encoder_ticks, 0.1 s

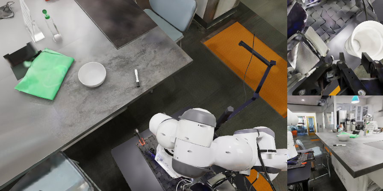R joints -63 -22 -76 -146 -19 115 9, -242 -228 66, 32 24 -92, 74 -67 8, 37. Camera -211 289 1305, 39 -23 -89, -52 -85 -1
1332,1795,1183,388,1832,3360,2145,37

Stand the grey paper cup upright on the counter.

1309,1788,1193,337,1840,3378,2153,36
